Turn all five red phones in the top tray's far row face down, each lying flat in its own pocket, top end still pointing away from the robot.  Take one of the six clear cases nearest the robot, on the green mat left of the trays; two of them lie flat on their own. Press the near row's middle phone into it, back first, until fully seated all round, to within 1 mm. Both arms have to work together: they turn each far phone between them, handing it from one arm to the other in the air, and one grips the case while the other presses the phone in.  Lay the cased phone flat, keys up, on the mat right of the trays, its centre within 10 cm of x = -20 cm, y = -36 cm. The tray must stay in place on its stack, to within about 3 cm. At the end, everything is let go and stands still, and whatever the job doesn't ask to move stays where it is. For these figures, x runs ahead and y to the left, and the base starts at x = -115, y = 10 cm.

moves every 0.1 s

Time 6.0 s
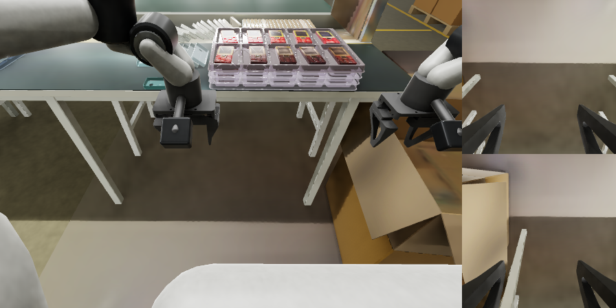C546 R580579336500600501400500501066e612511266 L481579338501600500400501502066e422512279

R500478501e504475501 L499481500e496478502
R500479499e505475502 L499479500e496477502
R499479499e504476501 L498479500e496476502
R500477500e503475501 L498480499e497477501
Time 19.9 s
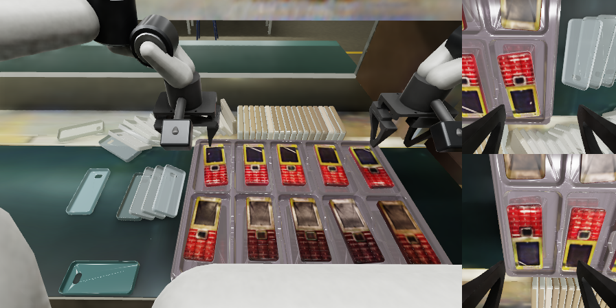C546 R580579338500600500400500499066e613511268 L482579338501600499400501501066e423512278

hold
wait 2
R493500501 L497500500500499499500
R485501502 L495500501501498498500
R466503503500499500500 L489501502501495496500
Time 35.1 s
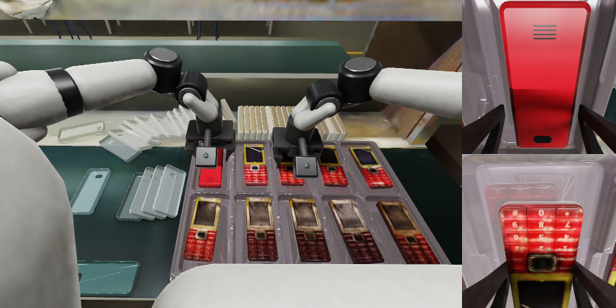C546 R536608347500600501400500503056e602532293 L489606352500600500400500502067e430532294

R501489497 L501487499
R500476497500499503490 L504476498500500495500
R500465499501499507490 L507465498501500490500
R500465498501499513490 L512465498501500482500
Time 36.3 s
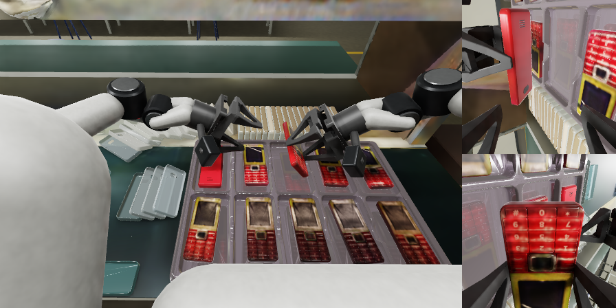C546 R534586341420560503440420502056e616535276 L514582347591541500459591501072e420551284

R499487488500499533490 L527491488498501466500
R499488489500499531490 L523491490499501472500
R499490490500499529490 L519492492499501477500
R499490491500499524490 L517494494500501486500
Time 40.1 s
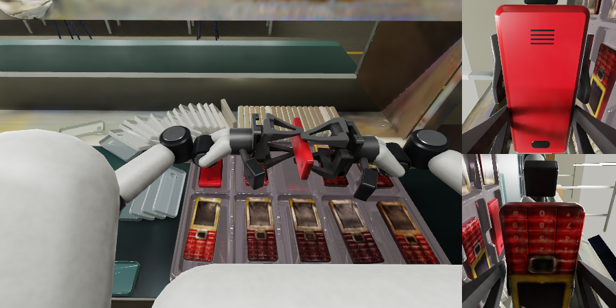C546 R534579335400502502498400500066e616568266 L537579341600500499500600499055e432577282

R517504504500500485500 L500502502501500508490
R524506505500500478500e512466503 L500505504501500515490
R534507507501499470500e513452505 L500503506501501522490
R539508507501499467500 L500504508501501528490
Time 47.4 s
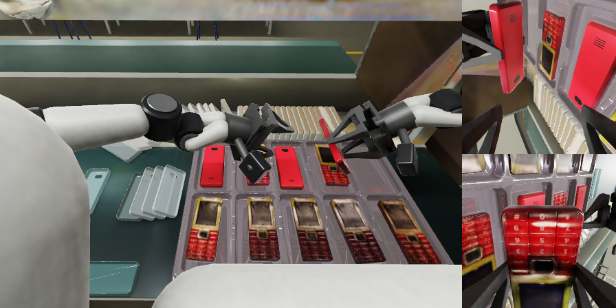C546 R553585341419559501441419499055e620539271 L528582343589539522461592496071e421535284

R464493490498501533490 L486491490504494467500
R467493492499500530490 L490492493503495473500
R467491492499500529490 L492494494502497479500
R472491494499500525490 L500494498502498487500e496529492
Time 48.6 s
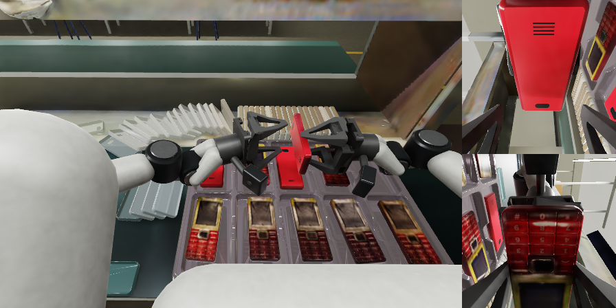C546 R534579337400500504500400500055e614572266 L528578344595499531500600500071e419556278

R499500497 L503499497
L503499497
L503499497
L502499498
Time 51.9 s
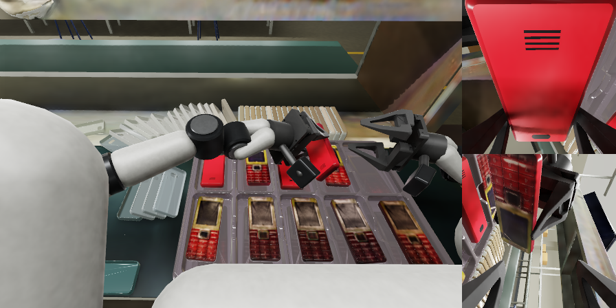C546 R568576343406503535495400494066e617573251 L552586346584548526451587499055e433561291

R574503510501520499500 L545501508504501539490
R573501510501520499500 L545502509504500540490
R570498510502519499500 L546500507503500539490
R565497509503518500500e494508501 L547498506503501538490
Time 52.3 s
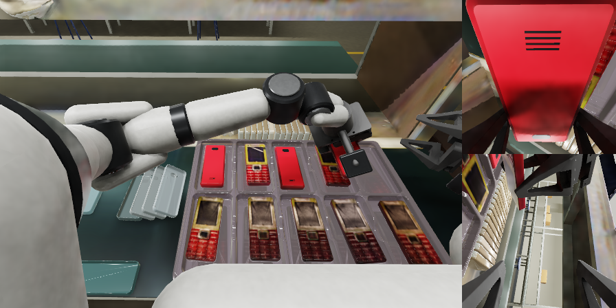C546 R598576348420504560491401494066e616575246 L568591350543585529411545500055e458551308

R554498507503515500500e494508505 L543498504503501534490
R546497507502512499500 L539498501502501530490
R530495505502507499500 L531499497501502523490e568465499
R520493504502505499500 L524500498501501518490e556467493
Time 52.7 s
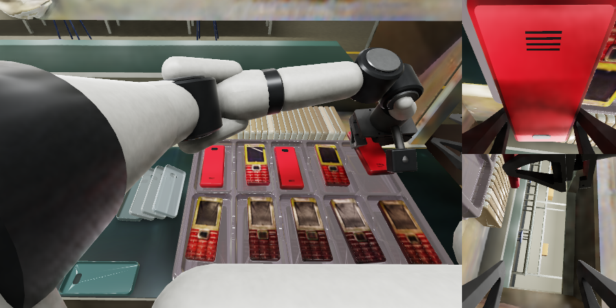C546 R614577350431504572488401494066e615577248 L581593352508595530400508501055e487539313

R508495501 L513503499501501511490
R503496500e497504503 L506508499501500505490
R501497500e496504504 L500513499
R501497501 L498514501e505495498
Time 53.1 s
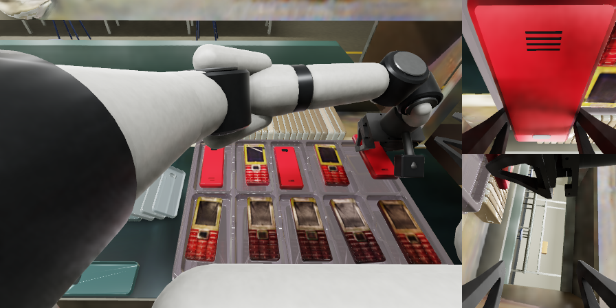C546 R616577350431504573488401494066e614578249 L583597351501595530400500502055e495536311

R501496500 L500509501e504492498
R500497500 L500502501
L503495501
L502496500
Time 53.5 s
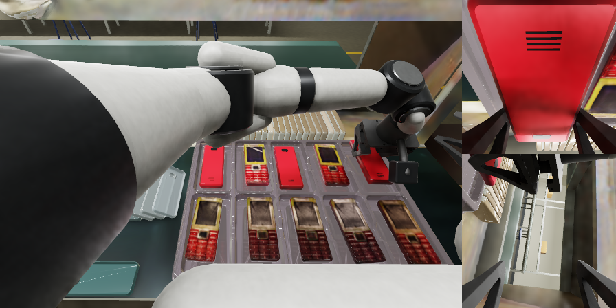C546 R616576350431504572488401494066e614578249 L583600351500595531400499503055e496535310

L501497501
L501497501
L501497501
L500498501
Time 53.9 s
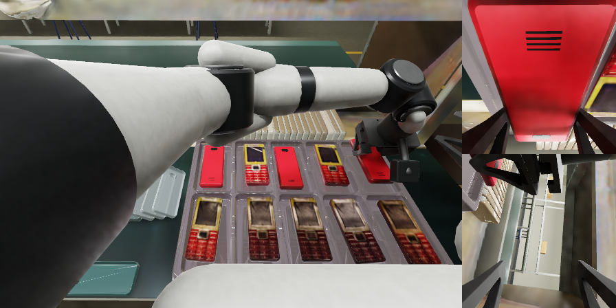C546 R616576350431504572488401493066e614578249 L583599351500595531400500502055e496535310

hold
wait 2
L500503500
L499507501
L499515501
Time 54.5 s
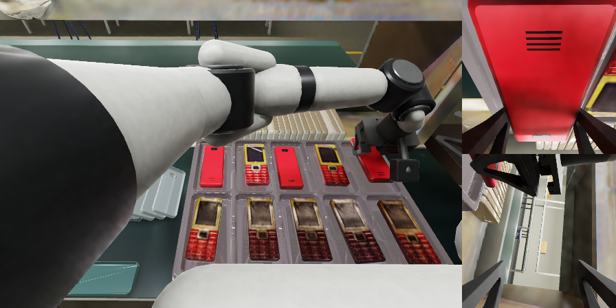C546 R616576350431504572488401493066e614578249 L583600352501595531400501502055e496535310

L499520501
L499519500
L500513499
L501507499500501500514e504499498
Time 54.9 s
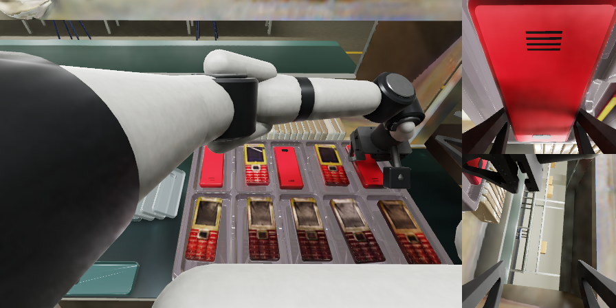C546 R616576350431504572488401493066e614578249 L583606352501595530400501502056e497537310

L501504499500501501514e503497499
L500502499500500501510
hold
hold
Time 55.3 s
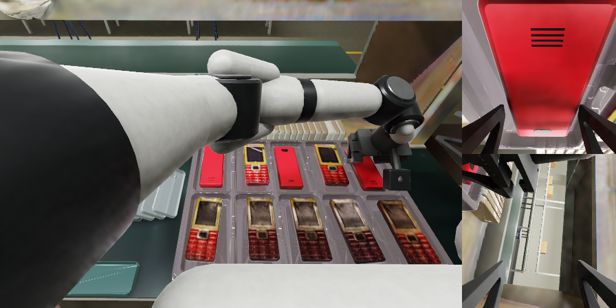C546 R616576350431504572488401493066e614578249 L584607352501595530400501502067e498537310

hold
L499493500
L499487500
L492477498497501501500
L484470497495501501500
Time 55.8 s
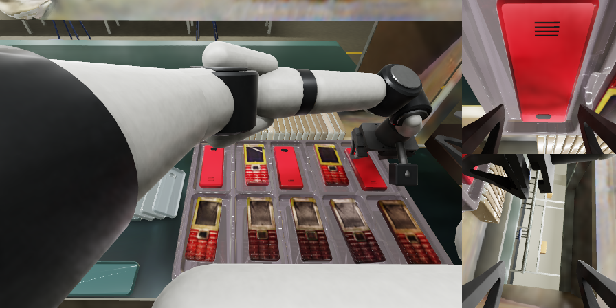C546 R616576350431504572488401493066e614578249 L583600351502596528400501502067e496534310

L470472497491501502500
L461478494486501502500
L455487495485501502500e468482503
L455493495486501502500e470481500
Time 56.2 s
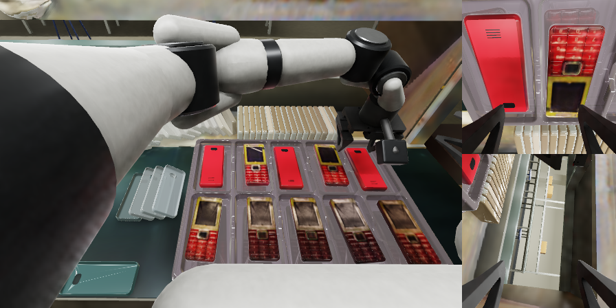C546 R616576350431504572488401493066e614578249 L569592347501600508400500504067e485529312

L467498496490501501500
L477503497493501501500
L488510497496501501500
L495515498e502496499
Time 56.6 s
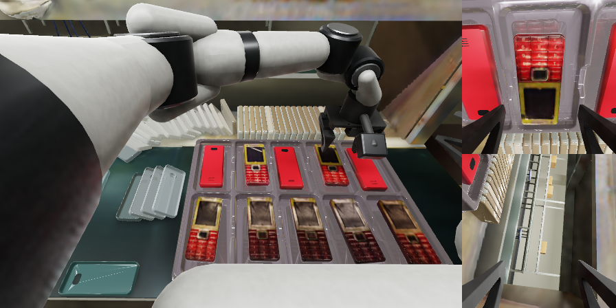C546 R616576350431504572488401493066e614578249 L562594346500600501400500505067e480527312

L498515498e504495498
L499511500
L503500500
hold
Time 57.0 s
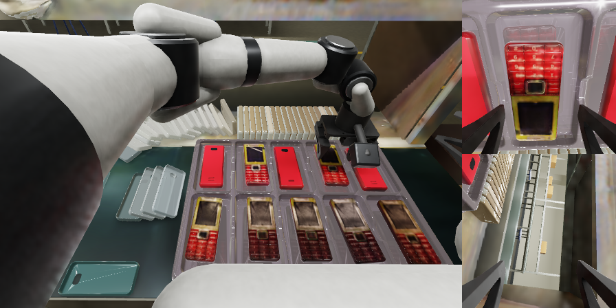C546 R616576350431504572488401493066e614578249 L561598346499600500400499505067e481527312

hold
hold
L502502500
L503505500
L504511500500499499500
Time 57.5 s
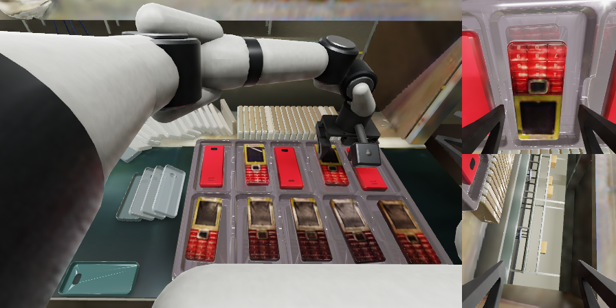C546 R616576350431504572488401493066e614578249 L562598346500600500400500505067e481527312

L503514500
L501518499
L500517501
L500514500
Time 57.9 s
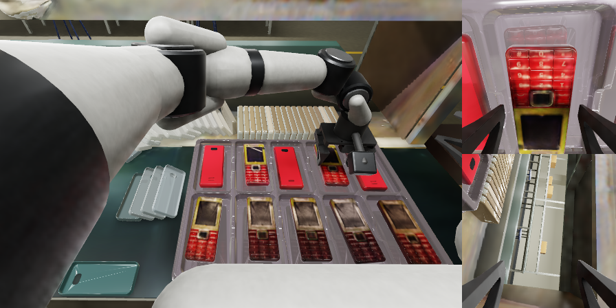C546 R616576350431504572488401493066e614578249 L563604346500600500400500505067e482530312

L500512500
L500509500
L500507500
L500505500500500500478
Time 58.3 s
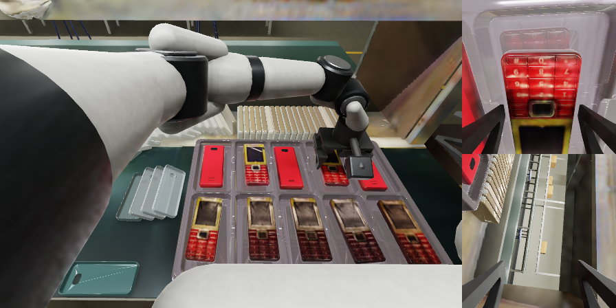C546 R616576350431504572488401493066e614578249 L563607346501600500400501505062e483531312

L500503501500499500478
L500502500500499500489
L500502500500499500490
L500502500500500500490
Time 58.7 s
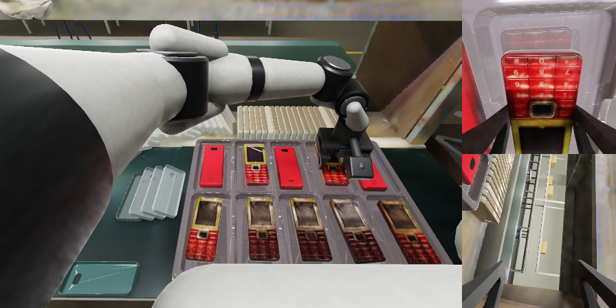C546 R616576350431504572488401493066e614578249 L563607346501600500400501505055e482531312

L500502500500500500490
L499496500
R499500500 L499489500
R491500499500497501500 L497476499499500496490
R484500498500495501500 L495466499499499493490
R470500497499490501500 L489465502501499488490e467479497
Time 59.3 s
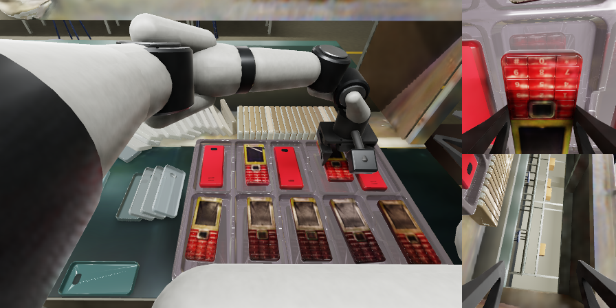C546 R613575350429502570489401492066e614578249 L563599344508600499401509506055e477529312

R458503496498486501500 L487472500500499483490
R448504494497483501507 L481480499499498477490
R443500494497481502507 L478486498499498474490
R437501493497479502500 L475488497499498471490
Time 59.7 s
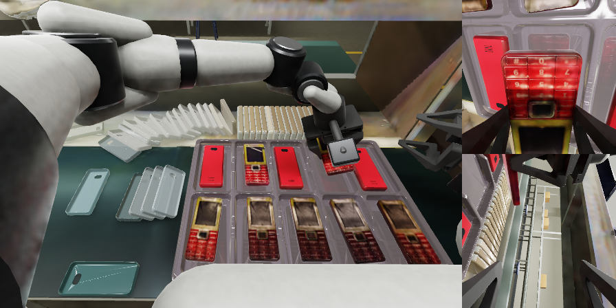C546 R591577348414502551494400494072e614577252 L558591343542591498409542504055e457527308

R436502493497479501500 L474489496499498469490
R435500493498479501500 L473487495499498467490
R436499493498479501500 L472487494498499466490
R442499494498481501500 L473488493498499466490
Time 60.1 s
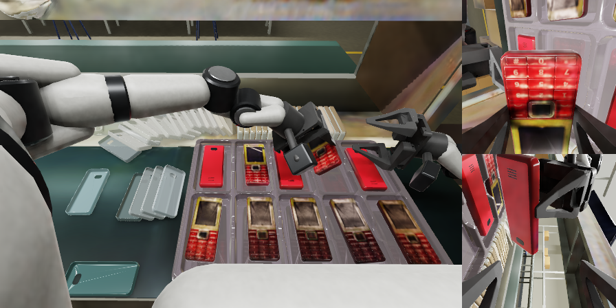C546 R565578345403501524499400498072e614576260 L549585340580560498440580503055e438535300

R447499494499482501500 L474489492498499467490
R458498496500485501500 L476489491498499470490
R466498497500489501500 L478489492498499472490
R475500499499494500500 L482490493499500476490
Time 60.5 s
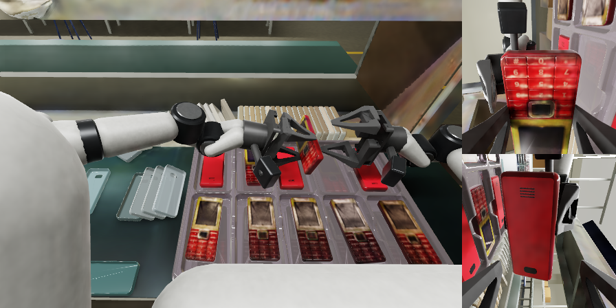C546 R548578343400499504501400500072e611576269 L540581338598520499480598501055e429546292

R478501499499496500500 L485492493499500480490e490535484
R482501500 L490493495499500485490e493534485
R483500501 L492498494498500489490
R487500500e502495501 L496500494499501495490
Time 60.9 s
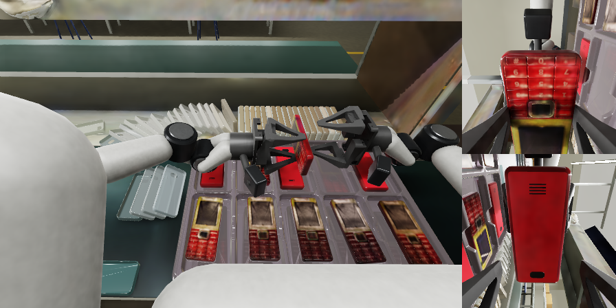C546 R542579343400499502501400500072e609576271 L537580336600501499499600499055e427557288

R490500500e503494501 L497496498
R496499500 L498495500e498511494
R498499500 L499495500e499511495
L500501497
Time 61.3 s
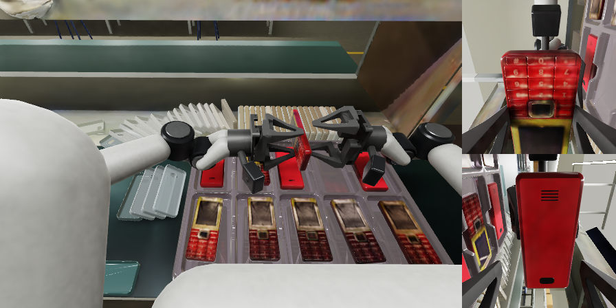C546 R540579343400500502500400500072e610575271 L536578336600499499501600500055e426559287

L501503495
L498497502
L498497503
hold
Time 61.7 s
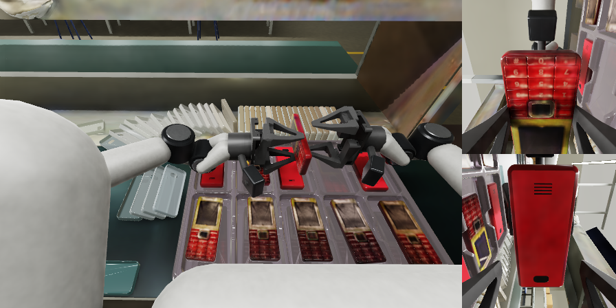C546 R540579343400499502501400500072e610575271 L536578336600499499501600500055e426559286

hold
hold
hold
hold
R497499500
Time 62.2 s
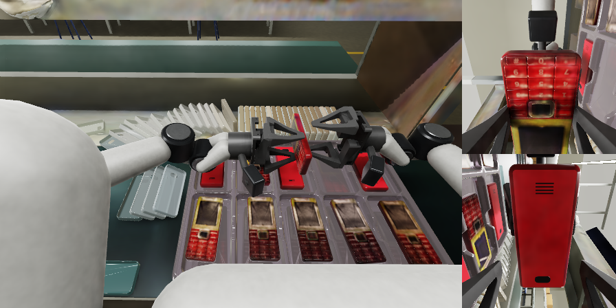C546 R540579343400499502501400500072e610575271 L536578336600500499500600500055e426560286

R494499500
R489498500
R485497501501499500500 Le501519492
R487498501 Le501523491
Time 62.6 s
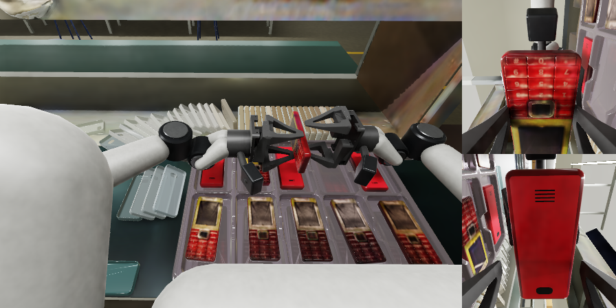C546 R536578343400498501502400500072e609575272 L535578337600501499499600501055e426562285

R490498502 L502502497
R494500501500500499472 L502500497
R497500500500500499472 L500496503
R499497500501499500484 L499498503
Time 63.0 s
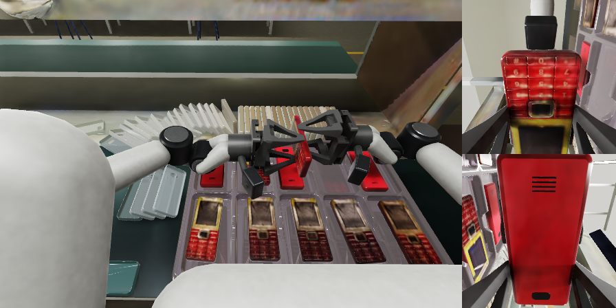C546 R534579344400501502499400500055e609575272 L536579335600500498500600500055e426564284

R499497499500499501490 L500498502
R500497499500499501490
R500498499500499501490
R500498498 L500499500500500500514
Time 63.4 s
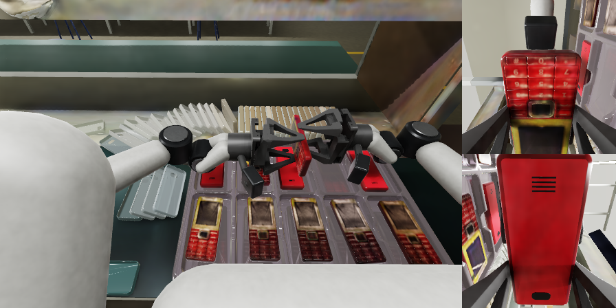C546 R534579344400500502500400500055e609575272 L536579335600500498500600500056e426565284

R499498498 L500499500500500500513
L500499500500500500509
hold
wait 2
R501500501500501499490 L498501501500500503500
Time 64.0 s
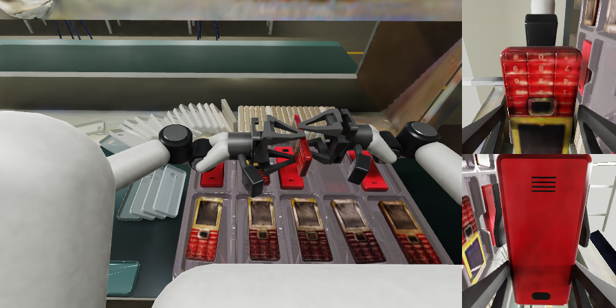C546 R534578344400500501500400500055e609575273 L536578336600501498499600500066e426565284

R501500501500501498490 L497502502500500507500
R504502501500500492490 L493504505500500515500e493485500
R508505503500500485490 L489505507501500522500e491474502
R514505506500501477490e520450507 L484507509501499529500
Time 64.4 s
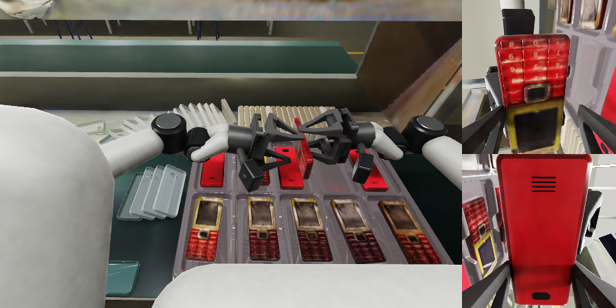C546 R535581343401513500487401501055e612568273 L534581337597524498476597499066e424558285

R518506508501501471490e520440507 L482507511502499534500
R523506509502501464490 L480507513502499538500
R526507511502502461490 L478506516502499540500
R529508511501502458490 L477506517502499542500
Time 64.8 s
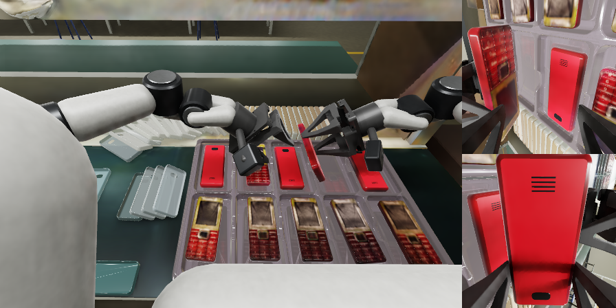C546 R543586345419559499441419501055e616545277 L526587340569572498428569499066e425540290

R530508512501502457490 L479505517502499541500
R529505513502501458490 L484502513502500537500
R527503513503501460490 L485502513502500535500
R522503511502501465490 L488502511502500530500
